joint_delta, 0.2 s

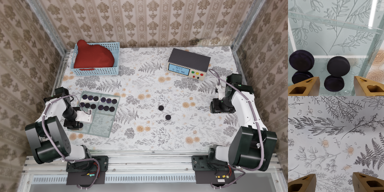R joints -12 75 53 -60 -2 -12, 234 -349 97, 15 -1 -99, 0 -100 1, 41. L joints 18 81 45 -54 0 108, 201 377 39, 0 0 -100, -100 -3 0, 40. Camera -156 -6 944, 49 3 -87, 0 -100 -4

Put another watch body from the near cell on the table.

R500500500500500500499 L500500500497505499499
